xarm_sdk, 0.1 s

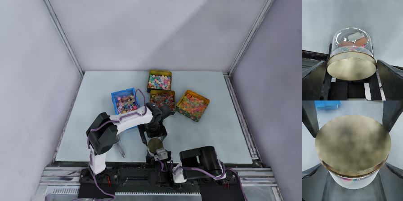R 135 9 24, 97 22 -10, 22 -97 -1, 81. L 170 19 76, -4 2 -100, 31 -95 -3, 83. Camera -159 30 951, 56 0 -83, 0 -100 0
right.set_servo_cartesian([135.2, 8.9, 23.6, -173.2, -83.9, 6.1])
right.set_gripper_position(812)
left.set_servo_cartesian([169.9, 18.7, 76.4, -178.4, 1.8, 18.2])
left.set_gripper_position(834)

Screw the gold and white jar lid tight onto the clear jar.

right.set_servo_cartesian([136.2, 6.7, 19.9, -186.0, -83.3, 19.2])
right.set_gripper_position(696)
left.set_servo_cartesian([168.1, 12.4, 72.3, -177.8, 1.7, 2.2])
left.set_gripper_position(643)
